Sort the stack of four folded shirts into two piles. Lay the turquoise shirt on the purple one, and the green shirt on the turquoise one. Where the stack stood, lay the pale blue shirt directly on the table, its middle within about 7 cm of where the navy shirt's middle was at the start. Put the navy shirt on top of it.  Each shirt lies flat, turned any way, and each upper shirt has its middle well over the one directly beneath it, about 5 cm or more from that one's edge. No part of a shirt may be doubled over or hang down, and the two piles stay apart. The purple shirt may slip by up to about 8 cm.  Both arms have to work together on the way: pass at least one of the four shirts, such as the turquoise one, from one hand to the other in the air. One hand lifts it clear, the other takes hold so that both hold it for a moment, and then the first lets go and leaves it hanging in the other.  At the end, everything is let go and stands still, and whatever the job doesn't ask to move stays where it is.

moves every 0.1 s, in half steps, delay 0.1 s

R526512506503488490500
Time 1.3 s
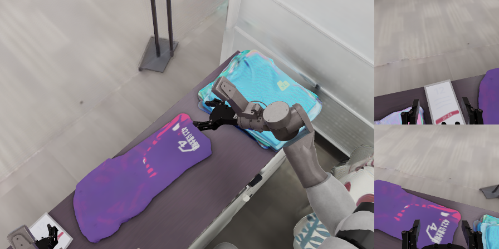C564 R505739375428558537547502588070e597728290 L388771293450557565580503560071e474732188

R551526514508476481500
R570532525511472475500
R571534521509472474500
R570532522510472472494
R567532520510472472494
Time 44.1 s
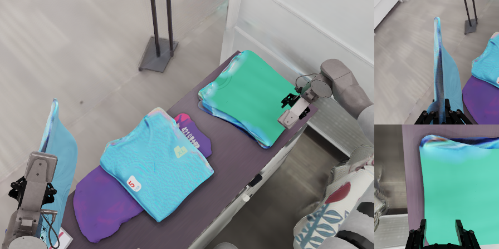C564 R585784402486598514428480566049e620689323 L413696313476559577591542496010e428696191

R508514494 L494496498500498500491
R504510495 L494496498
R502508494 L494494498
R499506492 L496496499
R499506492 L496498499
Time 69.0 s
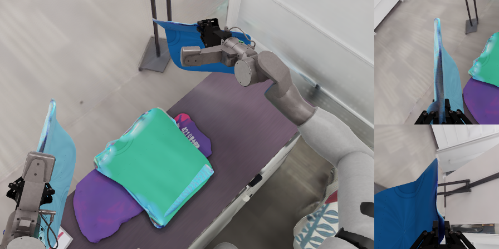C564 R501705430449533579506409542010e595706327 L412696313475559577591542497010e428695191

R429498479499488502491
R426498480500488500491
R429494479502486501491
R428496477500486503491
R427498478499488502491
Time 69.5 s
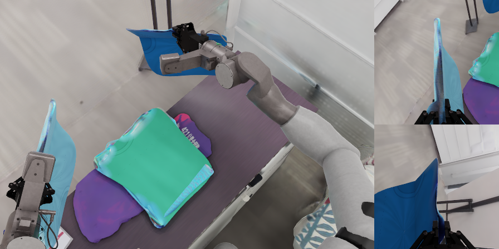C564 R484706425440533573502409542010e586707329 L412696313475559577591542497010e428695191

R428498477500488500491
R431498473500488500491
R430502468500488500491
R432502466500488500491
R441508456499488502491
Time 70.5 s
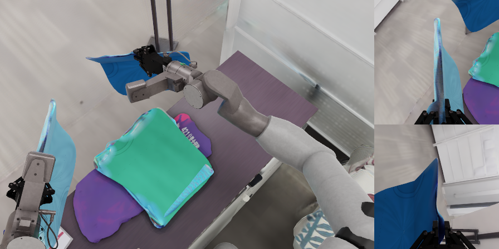C564 R458710405429532563496409542010e574711327 L412696313475559577591542497010e428695191

R505534431496498499491
R504536430
R504534433496498499491
R505534431493498499491
R507532430493498499491
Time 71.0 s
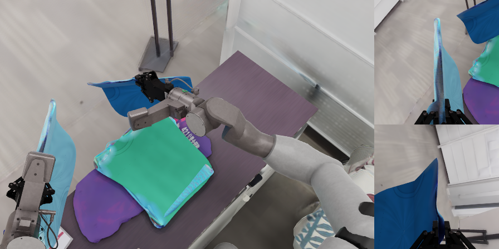C564 R460718389429535561495411545010e580716321 L412696313475559577591542497010e428695191

R504534430493498499491
R504536430491498498491
R504536430491498498491
R505536431491498498491
R505538431490500499491
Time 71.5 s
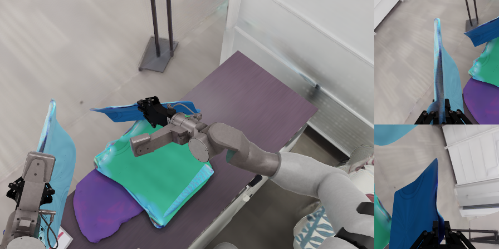C564 R462726373429539558494414551010e585720315 L412696313475559577591542497010e428695191

R505538431490500499491
R504538433490498499491
R503538434490498499491
R506540434488500498491
R506540434488500498491
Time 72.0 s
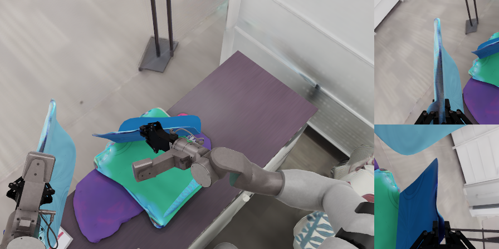C564 R464735357430545555493418557010e588724308 L412696313475559577591542497010e428695191

R504540436489498501491
R504544433487498500491
R506546434487498497491
R506546437486500498491
R506550440486500498491
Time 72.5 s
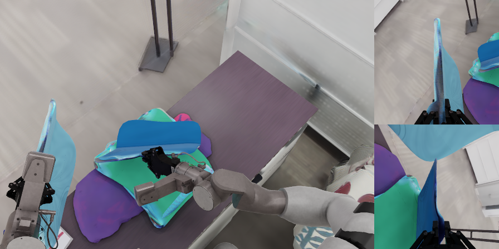C564 R465745342430550551493424565010e590727300 L412696313475559577591542497010e428695191

R505552441486500498491
R507558448484500497491
R506566453481500497491
R505566457481500497491
R505568465481500497491
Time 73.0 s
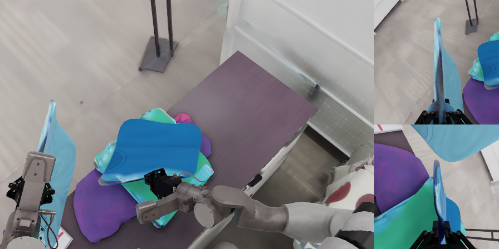C564 R466758330430557544492433574010e592729291 L412696313475559577591542497010e428695191

R505570473481500497491
R505570478484500497491
R503568484486500498491
R502564488486500498491
R504554493487502497491
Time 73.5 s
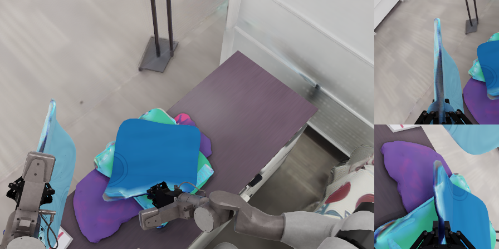C564 R467775324431563535490444583010e592731286 L412696313475559577591542497010e428695191

R502542494491502498491
R501530496493500499491
R501526496493500499491
R500522497
R498518499
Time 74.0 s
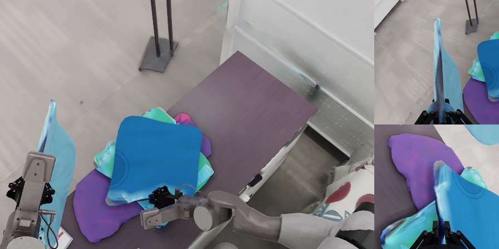C564 R467784323432566531490450586010e591731284 L412696313475559577591542497010e428695191

R498516499496500499491
R498514499
R498512499496500499491
R498512499
R497510500
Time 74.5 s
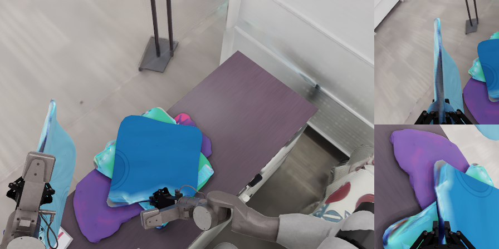C564 R468787323433568529489452587010e590731284 L412696313475559577591542497010e428695191

R498506499
hold
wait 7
R500498497499500502514 L516504516503510505491
R500498494499500502513 L534506531505520509491
R502486486500500500522 L543516536504526508491
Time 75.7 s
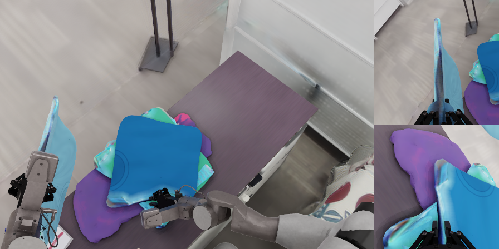C564 R467788322432568528490453588016e590731284 L414695315478556580589545494010e428695191

R502472478500500500514 L540514536504528508491
R502450478500498500510 L534512534505524509491
R504436483 L533512533505522509491
R502448491 L526510522503518505491
R506448502504496501500 L523508519502516504491
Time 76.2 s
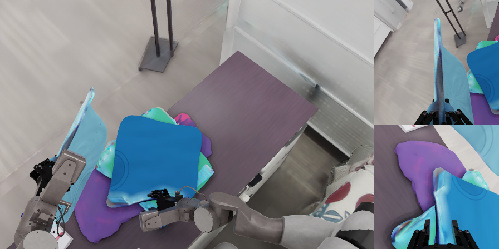C564 R468778319432568528490453588036e592731284 L424698324492551586582552477010e428694191

R513440513507494501500 L523506522502516507491
R510428522509494502500 L526508525503516505491
R507450519506498502500 L520504517503512503491
R508450525507496504505 L520506517502512504491
R514444530509492502505 L523504522503516505491
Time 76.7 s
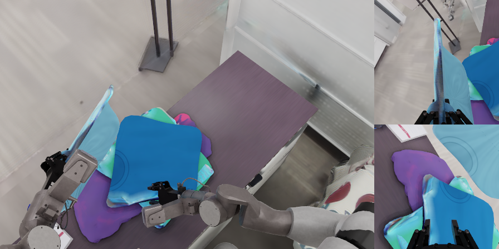C564 R470764321430566528487450585037e595729289 L429699328501549587576557468010e427694193

R515432541510492503500 L529506524503518505491
R510452529509496502500 L517506517502512504491
R508452528509496502500 L519506518502512504491
R511444530509492502500 L523506522503516505491
R515430541510492503500 L529506524505518507491
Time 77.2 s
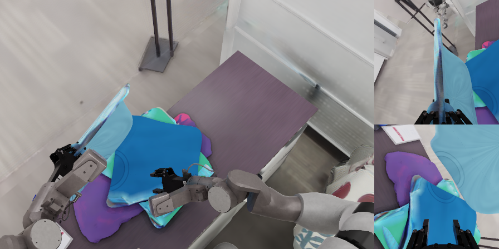C564 R473752327427563527483445581040e599726296 L434700333510546588568561460010e427694196

R510452529509496502500 L520504517502512504491
R510452529509496502500 L520506517502512504491
R512444529509492502500 L525504523505516507491
R515430541512492505500 L529508524503518505491
R510452529509496502500 L520506517502512504491
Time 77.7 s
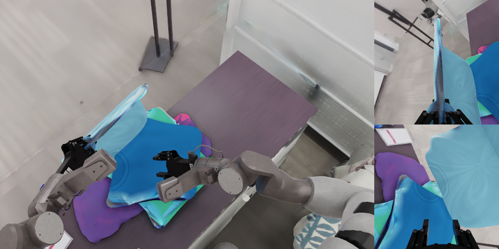C564 R475738335424560527479439576040e602721304 L440702338520544587559566453010e428693200

R510452529509496502506 L519504518502510504491
R512442529509492502506 L525504523503516505491
R516430540512492502500 L531506526503518505491
R510452529509496502500 L517506517503510503491
R510452529509496502500 L519504518503512503491
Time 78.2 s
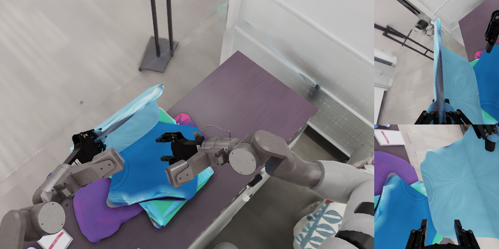C564 R478725342422556526476434571046e605716311 L445703343529543586550570448010e428693206

R512444529509492502500 L523506522503516505491
R513430540512494505500 L529506524502518507491
R510452529507496504500 L520504517502512504491
R511454527507496501500 L517502517503510503491
R512450529507494501500 L519504518502512504491
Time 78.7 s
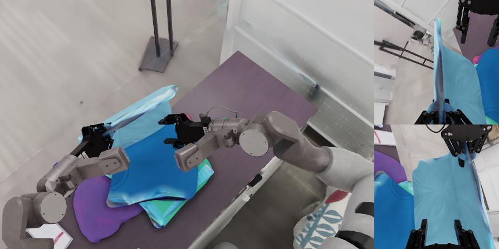C564 R481712348419553525473429565046e606712315 L450704347537542583540573445010e430692212

R510446532510496503500 L521506518502512504491
R509458526507498501500 L517504514503508503491
R509470518504498501500 L514504512502506501491
R507472516504498501500 L512502510502506501491
R505480512504498501500 L512500510500506503491
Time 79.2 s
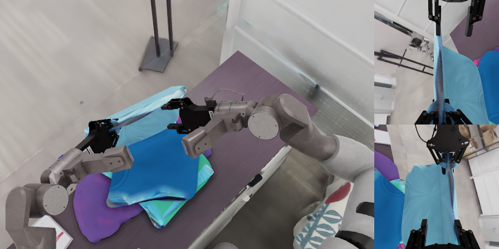C564 R483702353417551524472426561046e606708319 L454705351542541581534575443010e431691216

R503480513 L511502509500506503491
R502486510503498500500 L509500508
R504486508 L508502506502504501491
R505486509 L510502506
R504486508503498500500 L510502506502504501491
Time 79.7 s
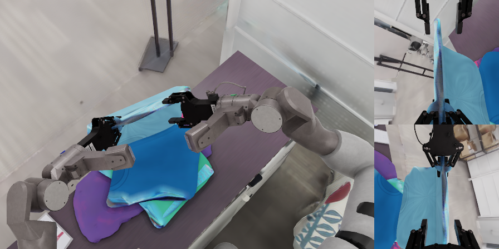C564 R484699355417550524471424559046e606707320 L455705352545542579530576443010e432690219

R504486508 L509500505
R503492505 L505498504
R502496504 L505498504
L506500502
L504500501
